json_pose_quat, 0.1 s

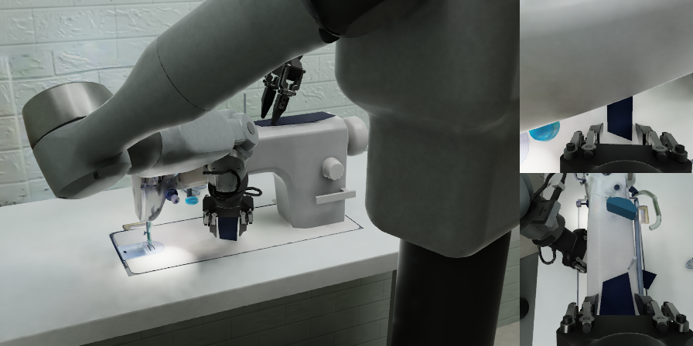R 491 -170 232, 12 32 -94, 93 -37 0, 51. L 498 -65 13, 43 -35 -83, -63 -78 0, 47. Camera -355 661 561, 68 -64 -35, -69 -72 0
{"right": {"position": [0.491, -0.170, 0.232], "rotation": [0.100, -0.814, -0.554, -0.142], "gripper": 0.051}, "left": {"position": [0.498, -0.065, 0.013], "rotation": [0.097, 0.902, -0.318, 0.275], "gripper": 0.047}}

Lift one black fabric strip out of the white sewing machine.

{"right": {"position": [0.491, -0.170, 0.229], "rotation": [0.098, -0.814, -0.554, -0.142], "gripper": 0.050}, "left": {"position": [0.499, -0.065, 0.009], "rotation": [0.097, 0.902, -0.319, 0.276], "gripper": 0.046}}
